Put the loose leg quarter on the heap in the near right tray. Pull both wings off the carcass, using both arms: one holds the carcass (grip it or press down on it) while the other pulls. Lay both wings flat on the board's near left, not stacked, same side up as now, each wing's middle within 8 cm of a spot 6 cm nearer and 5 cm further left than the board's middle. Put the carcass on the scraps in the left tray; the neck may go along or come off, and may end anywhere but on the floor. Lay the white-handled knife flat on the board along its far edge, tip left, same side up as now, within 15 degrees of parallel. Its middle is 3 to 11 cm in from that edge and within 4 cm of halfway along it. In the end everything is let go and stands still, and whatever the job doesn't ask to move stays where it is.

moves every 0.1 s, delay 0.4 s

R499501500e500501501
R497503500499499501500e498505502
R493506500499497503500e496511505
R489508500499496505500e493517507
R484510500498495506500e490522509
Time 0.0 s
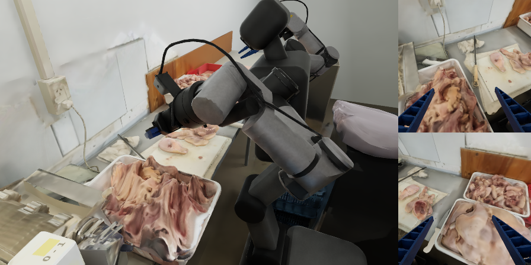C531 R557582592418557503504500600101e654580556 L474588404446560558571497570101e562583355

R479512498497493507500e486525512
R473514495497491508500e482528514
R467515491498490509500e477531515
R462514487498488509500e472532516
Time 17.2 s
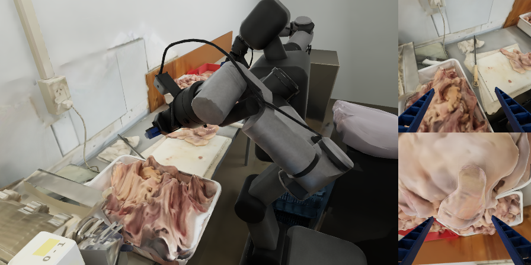C531 R544612612472589536424503435100e627550579 L474588404446560558571497570101e562583355

R489483479503492500500
R495494493501497500500e498495499
Re500495498
hold
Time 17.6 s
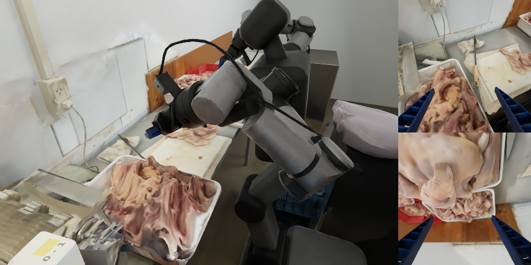C531 R537599596464586537438508422100e627550579 L474588404446560558571497570101e562583355

hold
hold
hold
R497502497499499500500e498499501
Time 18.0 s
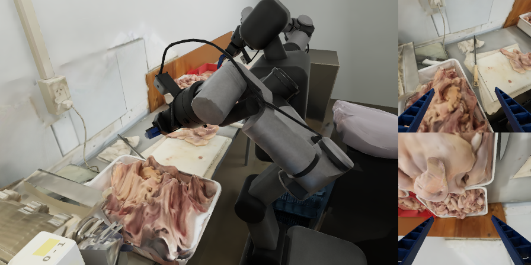C531 R535597595463585537440509421100e625548579 L474588404446560558571497570101e562583355

R489508491497495498500e489499505
R478517481495490495500e476499511
R470527471492487492500e463499516
R465535462489483490500e453500517
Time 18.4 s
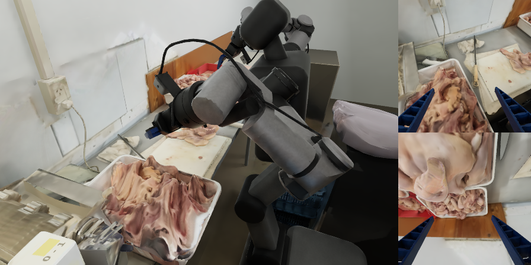C531 R535597594463585537440509420100e624548580 L474588404446560558571497570101e562583355

R462540454488481489500e445503515
R464544447487481489500e439506512
R469549439486480488500e436512508
R475550437487480487500e435516503
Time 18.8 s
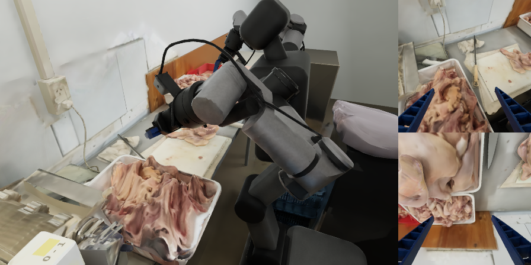C531 R524607584467592521456504410100e611549584 L474588404446560558571497570101e562583355

R481549436487481487500e436518498
R487546438488483488500e442519493
R492541443490486490500e449519490
R497534451492488492500e459518489
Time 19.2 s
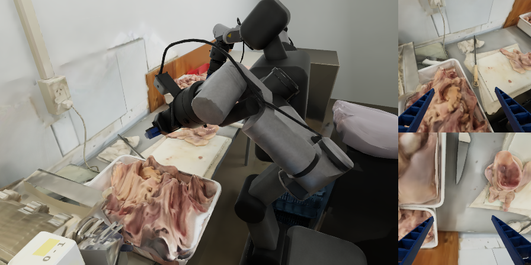C531 R511625561480598496483492402100e588552587 L474588404446560558571497570101e562583355

R500526463494491493500e470515490
R501516477497495496500e481510493
R500507490e492504497
R500502497
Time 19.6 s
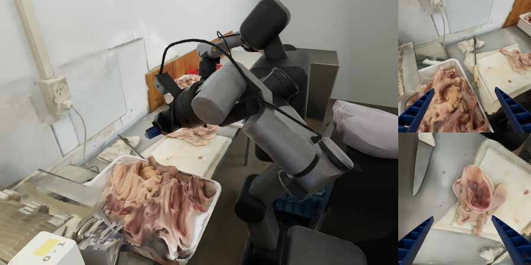C531 R507639540495598480500480402100e569558585 L474588404446560558571497570101e562583355

hold
hold
hold
L499500501499500500500e499499500
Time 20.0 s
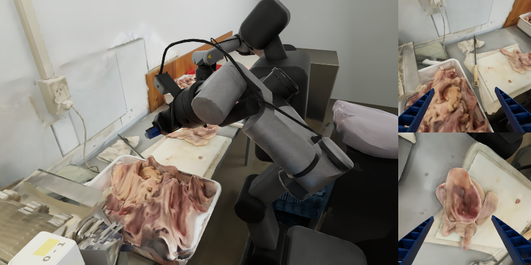C531 R508645533501597476505476403100e562561583 L474588404446560558571497570101e562583355

L497501502496502501500e496495499
L494501504493504502500e491489497
L490502507489506502500e486482496
L487503511485508503500e481476496
L485504514482511504500e477473497
L484505517480513505500e472470499
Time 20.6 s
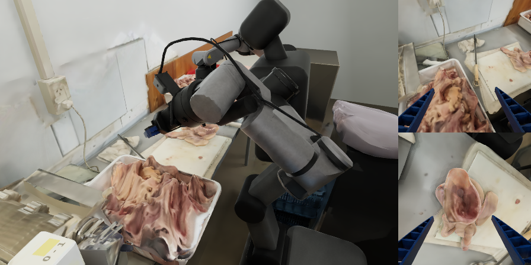C531 R508645532501597476505476403100e562562583 L474588405446562557573500569101e560582355

L483507521479515505500e468467502
L482510526477518505500e464465506
L482513531476521506500e459464510
L484515536476523506500e456466515
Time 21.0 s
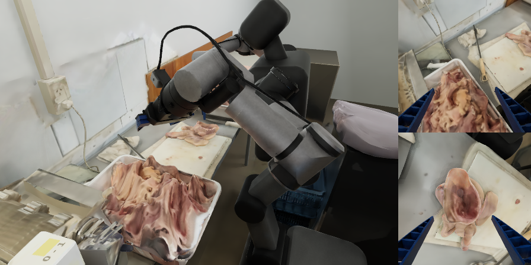C531 R508645532501597476505476403100e562562583 L468589409450571549580518557101e552572354

L486519541476525506500e453468521
L489523546476528506500e451470527
L494528551477531505500e450475532
L499532554479532505500e450480537
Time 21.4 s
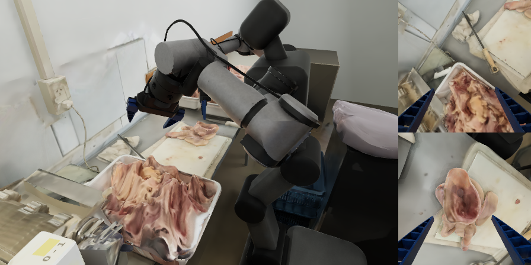C531 R508645532501597476505476403100e562562583 L459594422455582535590540519101e534557358

L506537556481533504500e452486542
L514541558482535503500e453492546
L522543559484536502500e456498549
L530544558487536501500e460503550
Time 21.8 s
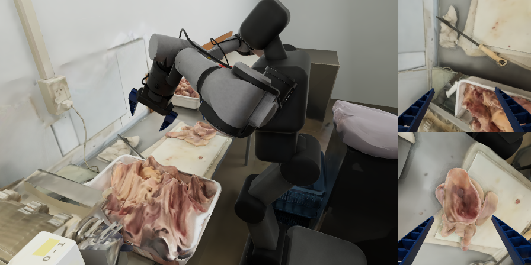C531 R508645532501597476505476403100e562562583 L456602439460588526584547473101e517548368

L537544556489535500500e465508551
L543544552491534500500e470513551
L549542548493533499500e475516549
L553539542495531498500e480518546
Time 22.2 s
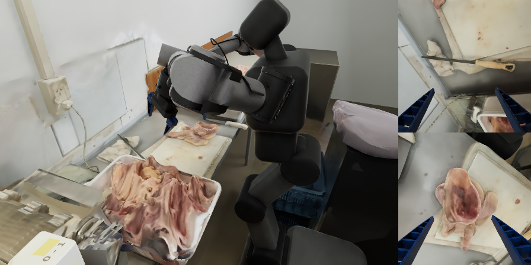C531 R508645532501597476505476403100e562562583 L461618463468592523556538426101e499545386

L554535537497529497500e485519542
L553530531498526497500e489520538
L549525525499523497500e492519533
L545520520500520497500e495517528
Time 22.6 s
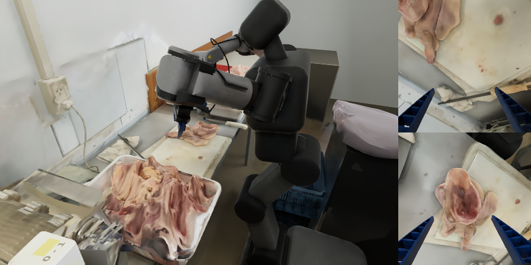C531 R508645532501597476505476403100e562562583 L481637486481595525509527404101e486551408

L537516514500515497500e497514522
L528511510500511497500e498510516
L516506506500507498500e499506510
L506502503e500503504
